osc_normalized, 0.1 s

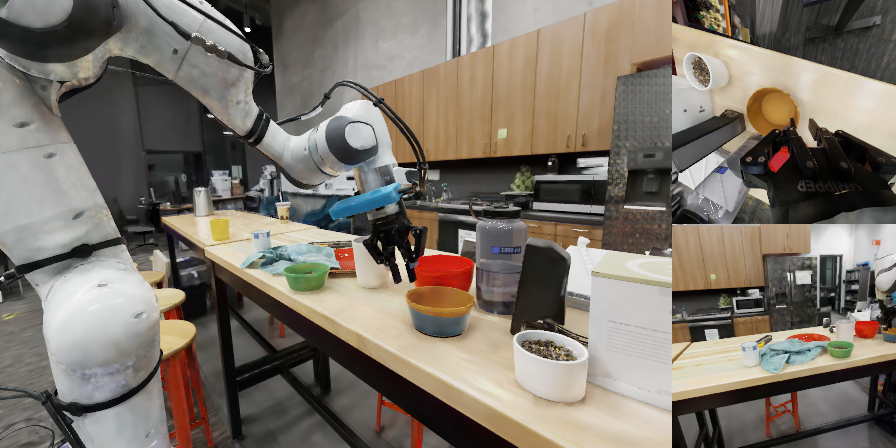R 404 -264 86, -3 -26 -97, 11 96 -26, 30. Camera -179 -478 294, 84 52 -16, 52 -85 -6

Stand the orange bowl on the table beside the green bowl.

[0.001, -0.003, -0.009, 0.000, 0.000, 0.000, 0.32]
